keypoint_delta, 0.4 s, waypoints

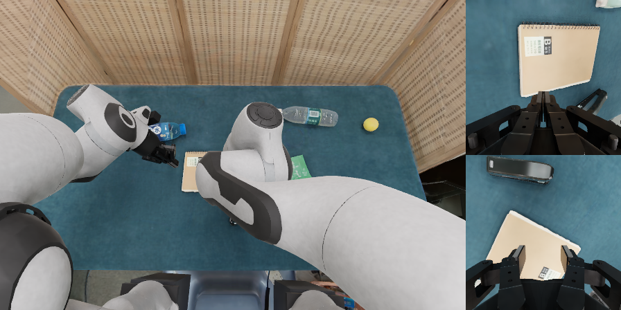R -15 717 220, -23 97 -6, -84 -23 -49, 44. L -187 752 274, 47 86 -17, 88 -48 1, 1. Camera 879, 0 93 37, 100 0 0

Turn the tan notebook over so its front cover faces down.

R541573513506500493514505494 L466568461536475531547476531
